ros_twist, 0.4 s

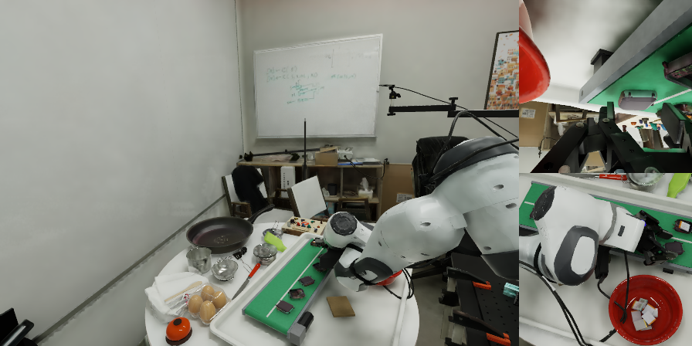R 599 -170 69, 30 -70 -64, 92 39 0, 51. Camera 331 745 604, 53 -81 -24, -84 -54 -4

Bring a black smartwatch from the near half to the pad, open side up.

twist: {linear: {x: 0.001, y: 0.000, z: 0.001}, angular: {x: 0.00, y: 0.00, z: 0.00}}
gripper: {position: 0.048}
